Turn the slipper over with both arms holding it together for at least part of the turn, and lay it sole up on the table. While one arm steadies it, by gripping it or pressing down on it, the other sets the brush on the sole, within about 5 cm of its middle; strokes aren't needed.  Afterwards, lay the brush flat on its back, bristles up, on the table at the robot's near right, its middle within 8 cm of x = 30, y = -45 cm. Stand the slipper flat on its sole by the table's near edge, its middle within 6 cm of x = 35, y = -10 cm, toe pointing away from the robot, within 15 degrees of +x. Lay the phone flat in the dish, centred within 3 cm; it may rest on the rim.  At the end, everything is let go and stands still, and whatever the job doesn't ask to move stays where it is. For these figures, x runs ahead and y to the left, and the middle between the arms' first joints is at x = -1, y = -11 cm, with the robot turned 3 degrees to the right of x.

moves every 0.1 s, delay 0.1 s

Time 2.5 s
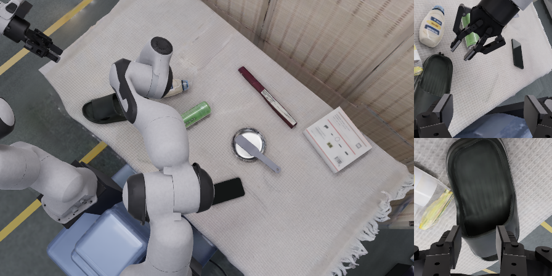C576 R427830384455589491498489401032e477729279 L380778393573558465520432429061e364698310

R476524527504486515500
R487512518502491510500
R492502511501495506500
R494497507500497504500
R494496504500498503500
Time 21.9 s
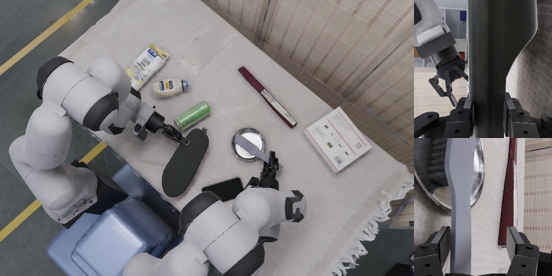C576 R559853325513543589525411539049e508718253 L479849338583520448482598508022e418721339

R504507501497501501500 L498506497
R504506501497501501500 L498506497
R504506501497501501500 L498506497
R503505501498501501460 L498506497
R502504501499501501460 L498506497
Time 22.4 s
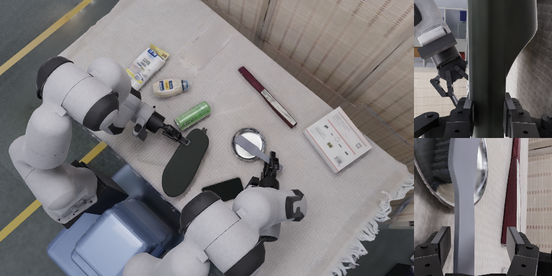C576 R559854325513544589525412540049e508718253 L479849338583520448482598508022e418721339

R501502501499501501460 L498506496
R500501500500501501463 L498505496
R500500500500500501473 L498505496
R500499500500500500482 L498505497
R500499500500500500491 L498506497
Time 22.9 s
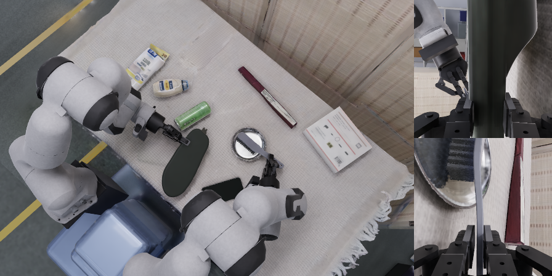C576 R560855326514545588526413541009e508719254 L480849337583520448482598508022e418721339

R500499500500500500493 L498505497
R500498500500500500493 L498505497
R500498500500500500493 L498505497
L498505497
L498505497
L498505497
L498505497
R499492499 L497505497
R499485499 L497505497
R490468499502495500493 L497505497
R481453499504490501493 L497505497
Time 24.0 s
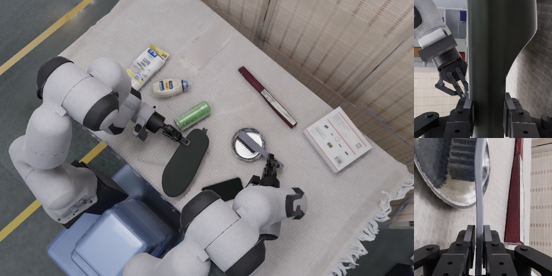C576 R560854326514546588526413541007e507718253 L480849337583520448482598508022e418721339

R456446497509480502493 L497505497
R436445494513472503493 L497505497
R417454491517468503493 L497505497
R406464488519467504493 L497505497
R401476487520467505493 L497505497
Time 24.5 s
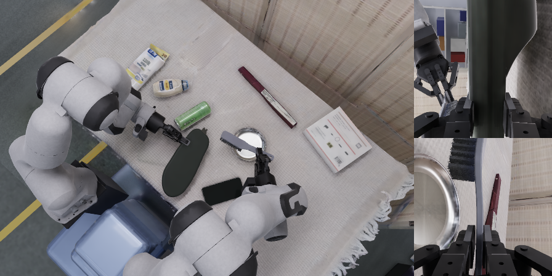C576 R543839328487536592517409538007e503712247 L480849338583520448482598508022e418721339

R399483487521467504493 L497505497
R402493489521469503493 L497505497
R405502491522470503493 L497505497
R425514493518477503493 L497505497
R443523494515483503493 L497505497
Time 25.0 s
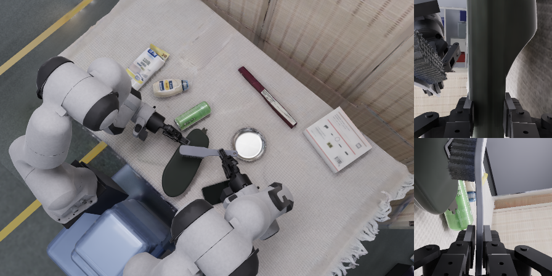C576 R508835326450516585509403523007e504713249 L480849338583520448482598508022e418721339

R468525495511490502493 L497505497
R484523496508494501493 L497505497
R494516497507496501493 L497505497
R497510498506497501493e518519506 L497505497
R498506497505497500493 L497505497
